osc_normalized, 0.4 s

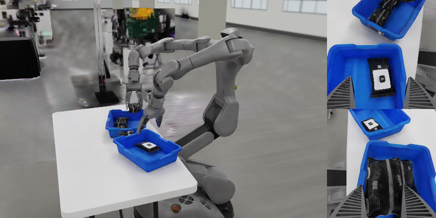R 296 -130 136, 14 51 -85, 99 -15 7, 80. L 301 228 140, 10 -43 -90, -95 -31 4, 116. Base. Camera 694 1705 808, -29 -89 -34, -95 31 0

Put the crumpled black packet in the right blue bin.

[0.007, -0.364, -0.004, -0.015, -0.019, -0.075, -0.25, 0.000, 0.214, -0.107, 0.047, 0.018, 0.167, -0.96, 0.000, 0.000, 0.000]
